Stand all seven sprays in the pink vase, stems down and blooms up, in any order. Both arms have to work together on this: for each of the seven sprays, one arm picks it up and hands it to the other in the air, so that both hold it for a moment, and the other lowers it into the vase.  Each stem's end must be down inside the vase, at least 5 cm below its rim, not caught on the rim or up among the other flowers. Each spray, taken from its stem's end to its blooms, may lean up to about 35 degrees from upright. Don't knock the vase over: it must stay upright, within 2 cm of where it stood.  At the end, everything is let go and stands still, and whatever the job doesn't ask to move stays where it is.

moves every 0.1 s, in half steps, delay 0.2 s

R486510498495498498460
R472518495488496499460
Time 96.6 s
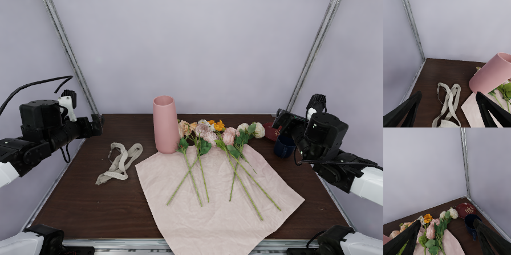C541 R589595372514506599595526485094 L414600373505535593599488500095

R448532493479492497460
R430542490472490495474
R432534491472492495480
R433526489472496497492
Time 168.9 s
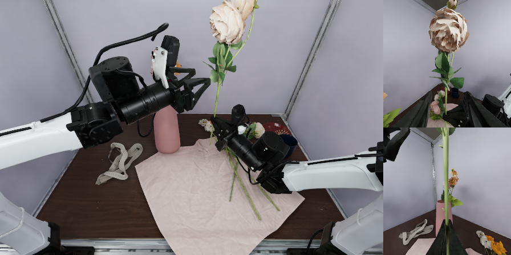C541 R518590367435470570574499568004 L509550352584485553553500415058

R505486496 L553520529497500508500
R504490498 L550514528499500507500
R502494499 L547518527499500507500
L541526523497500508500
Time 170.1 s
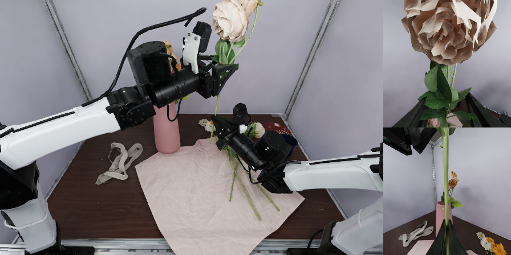C541 R519588367436469570574500568004 L523546360584485553553502415058

L517526512498500505500
L513526509498500505460
L513524509497500503460
L513524509497500503460
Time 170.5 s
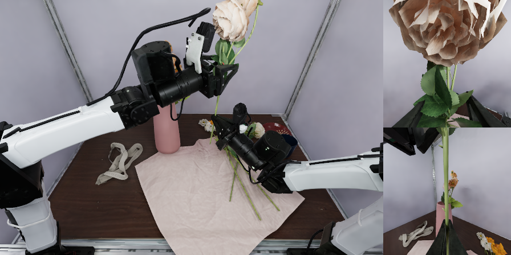C541 R519588367436469570574500568004 L525546361584486552553503415052

L514526507498500505481
R499506503 L516528506496502506487
R498506501 L516528506496502506492
R498506501 L516528506496502506492
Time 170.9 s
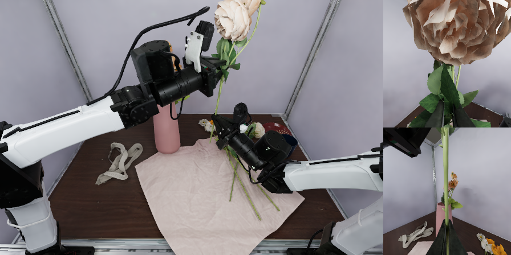C541 R519588367436467570574499568004 L524546361583485553554503416009

R498506501 L516528506496502506492
R499506503 L516528506496502506492
R499506503 L516528506496500506492
R499506503 L514528507496500506492
R498506501 L513528505498500505492
R498506501 L511528506496500506492
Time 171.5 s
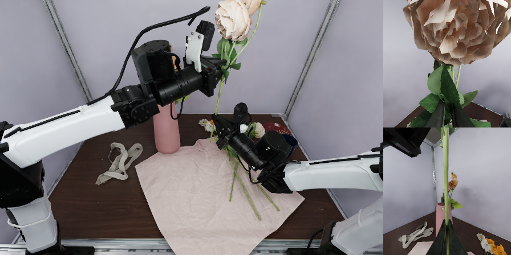C541 R519588367436467570574500568004 L524545361584485553554503416008

R498506501 L511528506496500506492
R498506501 L511528504496500506492
R498506501 L511528504496500506492
R498506501 L511528504496500506492
R498506501 L512528503496500506492
R498506501 L511528504496500506492
R498506501 L511528504496500506492
R498506501 L511528504496500506492
R498506501 L511528504496500506492
R498506501 L511528504496500506492
R498506501 L511526504
R498506501 L511526504
R498504501 L511526504
R498504501 L510524502
L510524502
L510524502
L510524502
L510524502
L510522502
L510522502
R500502500502500499531 L509522500
R499500498502500499531 L507520501
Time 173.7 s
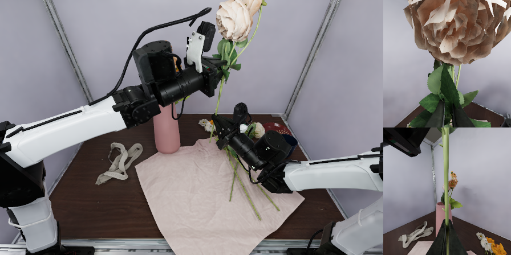C541 R519588367436468570574500567004 L525546362583485553554503416008

R499498498503500501525 L506516499
L494492496
L485466491504500489492
L480452489507500486492
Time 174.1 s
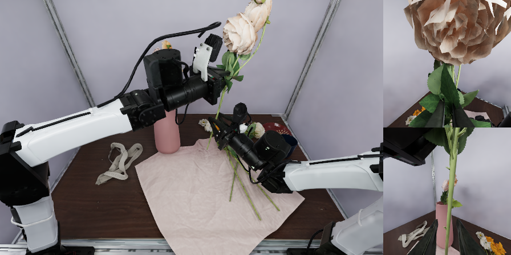C541 R519589367436469571574500567033 L528555363585494553553503415008

L480450489507500486492
L480448489507500486492
R509500487500500500500 L478446490509498485493
R518502476497500497500 L478446490509498485493
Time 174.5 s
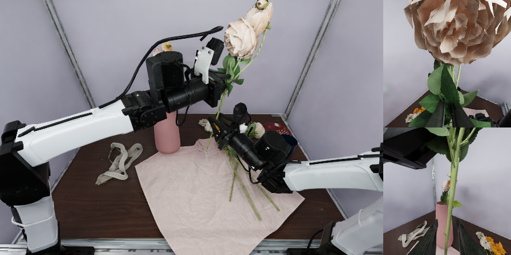C541 R519589367436469571574500567033 L528556363585495553553503415008

R537512457489502494500 L474440492508498483493
R555524438482504489500 L468432493508496483492
R553530443479504488500 L467430491510496482493
R548554461468508482500 L451410494511492482493
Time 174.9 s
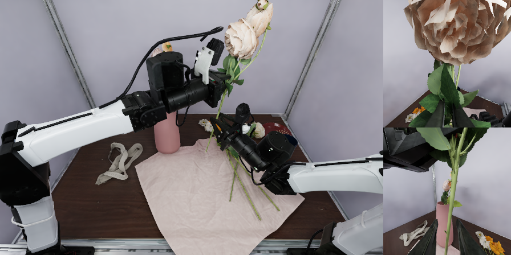C541 R522587364436469571574500567033 L528556363585496552553503415008

R539584480455512474500 L434388495512490479493
R535614491446512468500 L415366497513486476493
R524604496454510472500 L416364494515486475493
R516588501466508478500 L421362490516488473493
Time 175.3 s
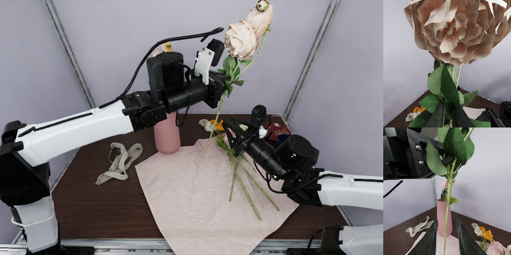C541 R529586356437477574576503565033 L528557363585497552553503415008

R505572502477504484500 L427374494517488475493
R512574497473506484500 L416366499517484475493
R512560497477504488500 L422378503515484475493
R515556493475504489500 L416374503515484475493
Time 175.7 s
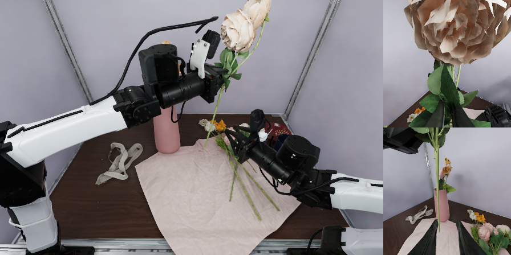C541 R532594356438492578578504562033 L526552362585495553553504415008

R515542493481504493500 L421380501515486475493
R521550493475506489500 L408366500517484475493
R518542492478506490500 L411370499515484475493
R515534493481504493500 L417376496515484475493
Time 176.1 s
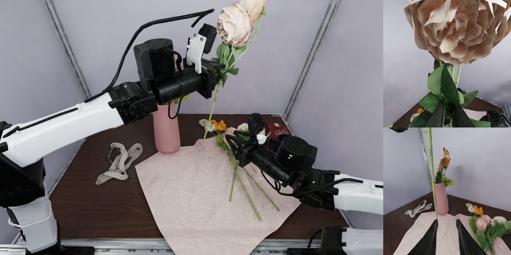C541 R533599355439501580579505560033 L523549363584494554555504416008

R518538492476506491500 L403364496516482473493
R515528493480506494500 L412376496515484475493
R517524494480506494500 L411376497515484475493
R522530490474508492500 L394364500519482474493
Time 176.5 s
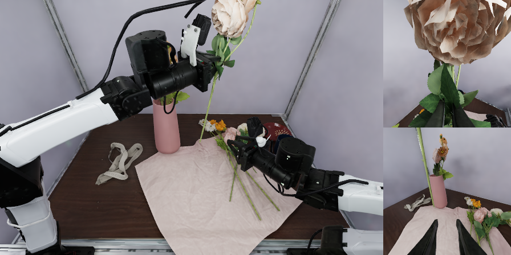C541 R535604354441511580581505559033 L520544363582492557557504418008

R518526492480508494500 L403374498517482475493
R517520494483508497500 L410384495517484475493
R521530493479508492500 L399374495517482475493
R519524494482508495500 L409386493516486477493
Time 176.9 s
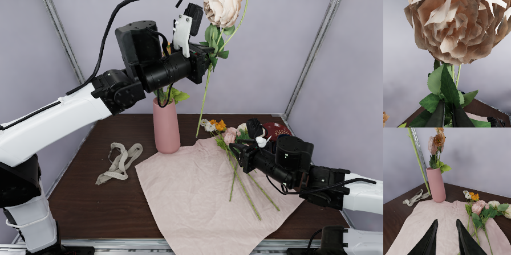C541 R537607353443520580582507557033 L516539365580489559560504420008

R519520494482508495500 L406384497516484477493
R526530490476510491500 L389376498519482474493
R523524492480508494500 L398384494517484475493
R519518494483508497500 L407392489517484475493
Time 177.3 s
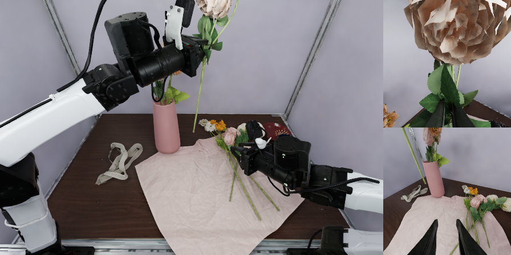C541 R539611352446528579583507555033 L512535367578487561562504422008

R525528493479510492500 L397384490519482474493
R525528493477510493500 L399390491518484476493
R531538490471512489500 L380384502519480474493
R528534494476512491500 L389390498519482474493
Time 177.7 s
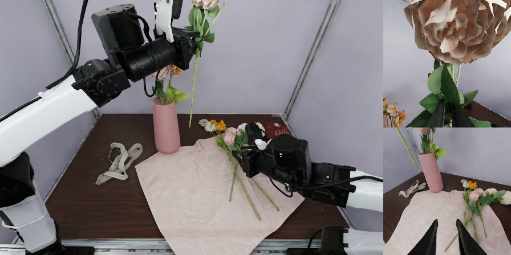C541 R541614350448537577585508552033 L507531368576484563565504424008

R531546490470512487500 L378384496521480473493
R525538493475510489500 L397392485520484476493
R524534494478510490500 L403398485520486476493
R526542490473510488500 L392400494520484476493
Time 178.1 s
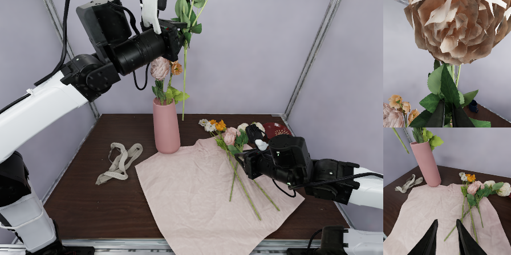C541 R544617349453546575587509549033 L499527372571481568569504428008

R533552490465512485500 L376398504521480473493
R529546491470510487500 L387404499520482476493
R525540488473508488500 L399406486520486476493
R527548483470508487500 L405412490520488476493
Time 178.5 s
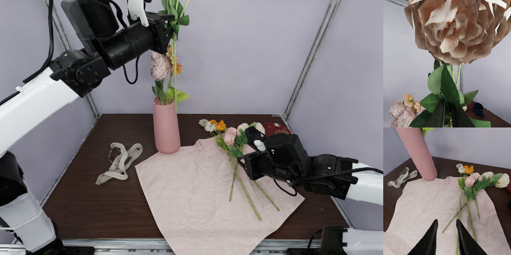C541 R546621348459557571589509545033 L490523376566478572574504433008

R530556484464512483500 L397418510520484476493
R529554487465512485500 L396422517518482476493
R532566483461514482500 L408434529516482477493
R533570481459514481500 L425444534514484478493
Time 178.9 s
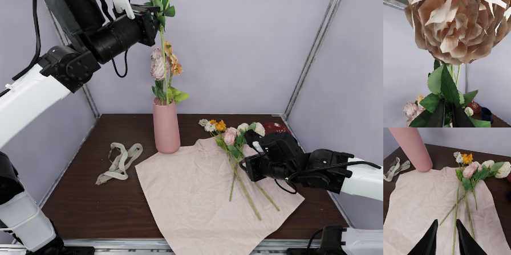C541 R549627347465567565591508541033 L482520381561475575578503438008

R529560482465512485500 L442448527513488481493
R527564483464512483500 L451454531511488482493
R527562481465512485500 L457452522512492483493
R525560482465512485500 L457442511514492483493
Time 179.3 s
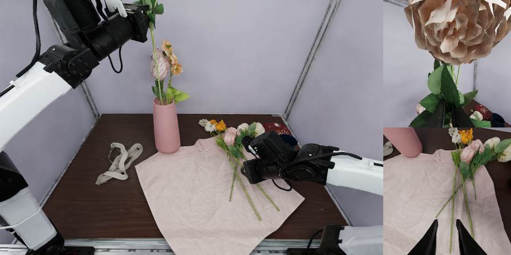C541 R552635345474580555593506536033 L475521390554474580583502444008

R521544484473512488500 L454432495516494482493
R519536485476510491500 L454428486518494481493
R518530485481510491500 L459428481516494482493
R518530487481510491500 L459430481516494482493
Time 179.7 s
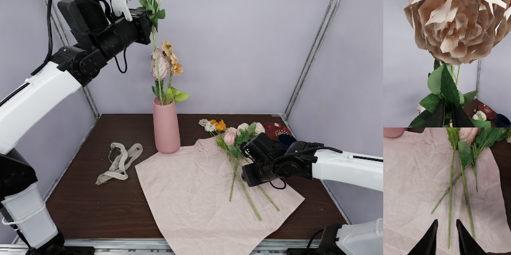C541 R554642344481588544595504532033 L475524396553476582584501446008

R518532487481510491500 L458430484516494482493
R520528486481510491500 L458436484517494484493
R518522487484508494500 L458436484515494484493
R517520488486508493500 L457436482517494484493
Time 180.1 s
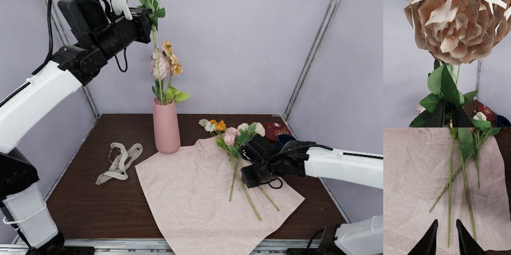C541 R555645343484590539595503531033 L475523396552476582584501446008

R518522487485508491500 L459434481517494484493
R517520488485508491500 L460434479517494484493
R517516488488508492500 L460434479517496484493
R517510490491508495500 L460434479517496484493
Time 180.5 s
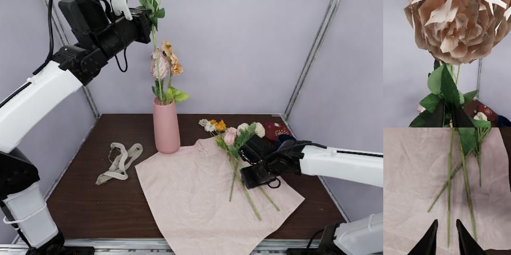C541 R555648343486592536595503530033 L475524397552476582585501447008

R517506488492508497500 L460434479517496484493
R517506490492508497500 L460434479517496484493
R517506488492508497500 L461434478517496484493
R517506488492506497500 L463438477515496484493
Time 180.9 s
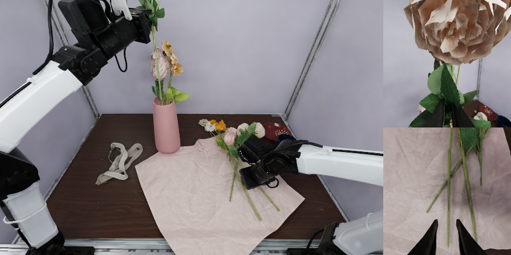C541 R556649342488593534596502529033 L474524397552476582585501447008

R515506489494506496500 L471444476514496487493
R515504489494506496500 L478454477511498491493
R517504488494506496500 L479458479509498491493
R517504490494506496500 L479460479509498491493
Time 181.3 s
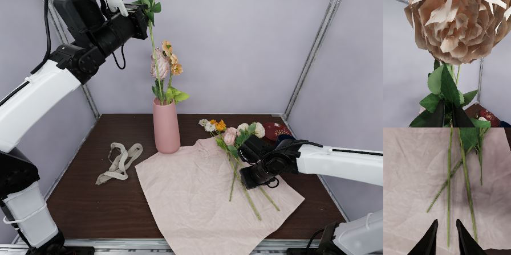C541 R556649342487593534596503529033 L472520398550472582585499448008

R517504490494506496500 L479462479509498491493
R515504489494506496500 L482466480507498492493
R515504489494506496500 L483468481507498492493
R517504488494506496500 L483468481507498492493
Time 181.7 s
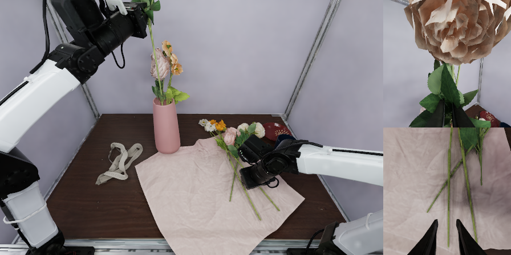C541 R556649342487593534596503529033 L472519397550471582585499448008

R517504490494506496500 L482468480507498492493
R517506490494506496500 L483468481507498492493
R517504488494506496500 L481468482508498494493
R517504488494506496500 L481468482508498494493
R517504488494506496500 L483468481508498494493
R517504488494506496500 L483468481508498494493
R516504491494506496500 L483468481508498494493
R516504491494506496500 L483470481506498495493
R512502492495504498500 L483468481508498494493
R508502494 L483470481506498495493
R506502495 L483470481506498495493
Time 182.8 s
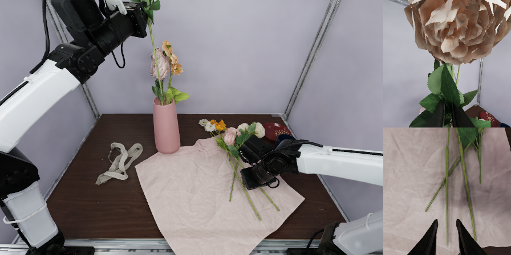C541 R557649342489594532596502528033 L472519397550470581585499447008

R505500496 L483470481506498495493
R505500496 L483470481506498495493
R504512498 L483482488505498496493
R502524499 L486494493505496496493
R499546503 L488520503501496497493
R496566506 L492546512498496501493
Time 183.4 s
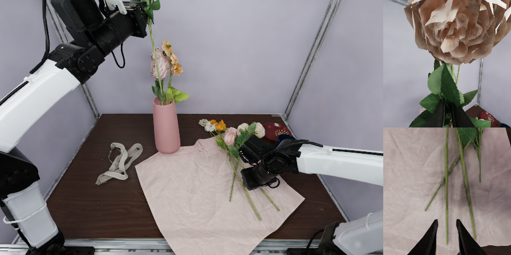C541 R557649341489594532596502527033 L472519397550470581585499448008

R498576505 L496566515497498503493
R499570507 L498568510501500502493
R497550508 L496546500
R497542508 L497538493508504499493
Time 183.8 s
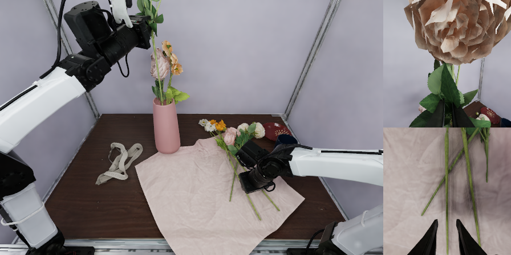C541 R557657342490595530596501527033 L473530401550475583586499448008

R498542505 L497532488510506498493
R502542504 L493524485512504497493
R504540500 L497534488508504499493
R506534499 L499540492509504500493
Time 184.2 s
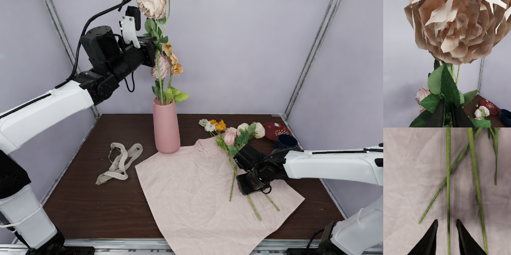C541 R556661343489594531596502527033 L475543403552479583585500447008

R505530498 L498534490507504501493
R507526497 L499542492508504503493
R508522494 L499542494508504503493
R508520494 L499536494508504503493
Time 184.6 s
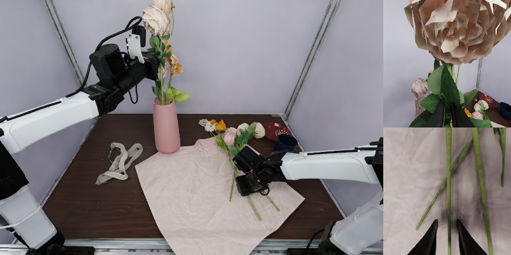C541 R555664344489594532596502527033 L476555404555482582583500445008

R510518493 L500546496507504506493
R509518491 L503552497508504507493
R511518491 L501552497508502507493
R511520491 L503564501507502510493
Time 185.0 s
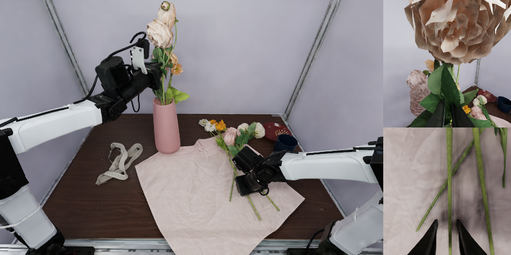C541 R555664344488594532596503527033 L478564404557484580581501442008

R511520491 L504570505508502512493
R509518491 L503564507508502512493
R511518491 L506574508505502515493
R511518491 L508570507505502515493
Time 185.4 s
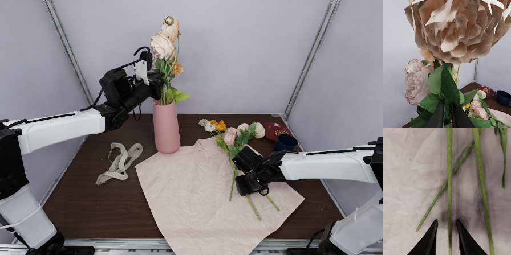C541 R555664345488594532596503527033 L478573404560485579580504440008

R511520491 L505556502507500515493
R511520491 L505550502507500515493
R511518491 L505546502506500513493
R511518491 L504540500508500512493
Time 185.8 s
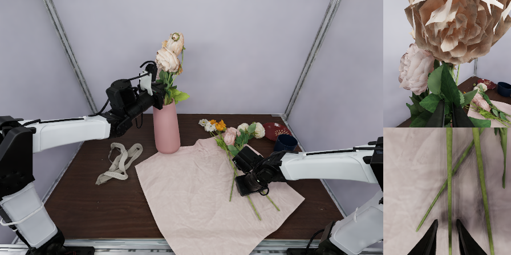C541 R555664345488594532596503527033 L480583405562490578579508439008

R511518491 L504538500507500510493
R511518491 L504536500505500511493
R511518491 L504532500504500509493
R509518491 L504530498504500509493
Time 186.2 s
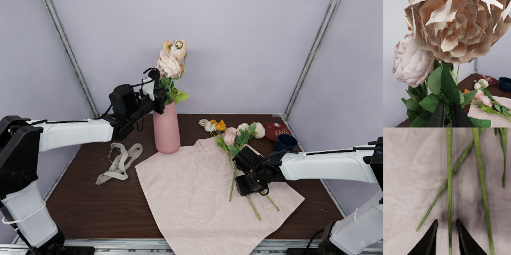C541 R555664344488594532596503527033 L480588405563491577578512438008

R505512496 L504530498504500509493
R502506499 L504532498504500509493
L504526498503500507493
L503520497503500507493
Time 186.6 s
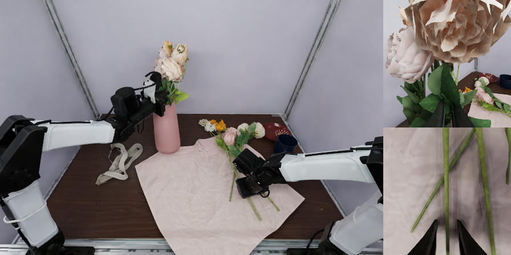C541 R556666343490595531596502526033 L480591405563492577577515438008

L503516497502500505493
L501516497502500505493
L501516497
L501516497
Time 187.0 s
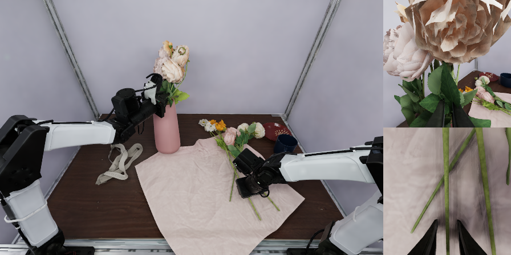C541 R556666343490595531596502526033 L481592405563493577577516438008

L501516497
L501516497
L501514497
L502512499
L502510499
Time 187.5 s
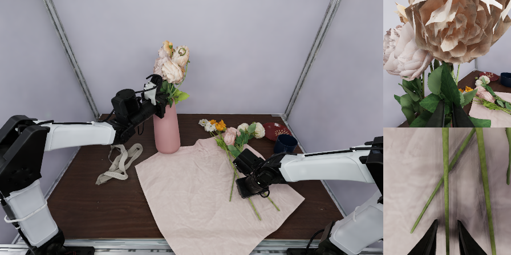C541 R556667343490595531596502526033 L480593405563492577577517438008

L503510501
L503510501
L503510501
L502508499
L502508499
L502508499
L502508499
L502508499
L502508499
L502506499
L500506500
L500506500
L500506500
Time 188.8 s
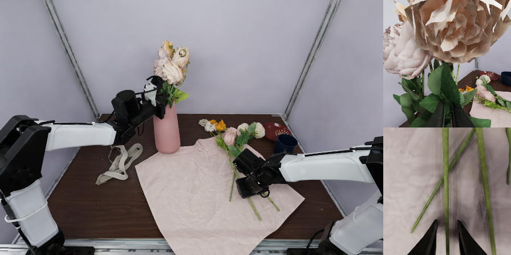C541 R556667343490595531596502526033 L480593405563492577577518439008

L500506500
L500506500
R500500500502500499466 L498504501498500501540
R500500500502500499466 L500502500498500501540
R500500500500500500481 L499500503498500501538
L501494502498500501507
L501494502
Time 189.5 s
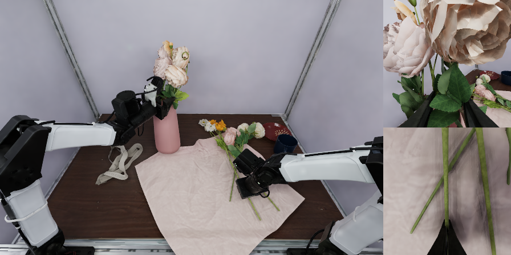C541 R556667343490595531596502526002 L480594405563493577577518439047

L502490499
L500486500
L500482500
R500488500503500501500 L491478489
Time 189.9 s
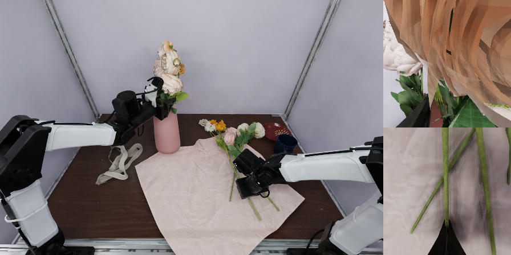C541 R556667343490595531596502526001 L480595405563494577577519438051

R499480498505500502500 L480474476
R498454496514500507500 L461470452
R498428496520500511500 L447466432
R499430498520502511500 L453460440505500496500
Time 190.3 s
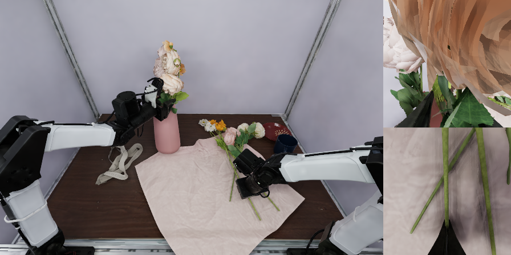C541 R556667343490595531596502526001 L480596405563495577576519438051

R491420500525500513500 L448448440507500492500
R490424498527500512500 L444450440506500493500
R489426496528500509500 L443462438
R486418498532502512500 L453448431502502495506
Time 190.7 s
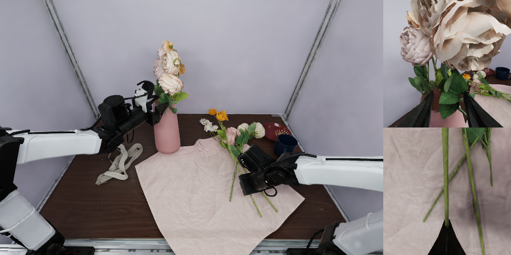C541 R555658343482591539596507527001 L474594395564496577576519438051

R486416502534504513500 L468436425501506493506
R486420504533504514500 L480442423498508495505
R482406508539502518500 L501440410491512495500
R477394513545502521500 L521436401485516496500
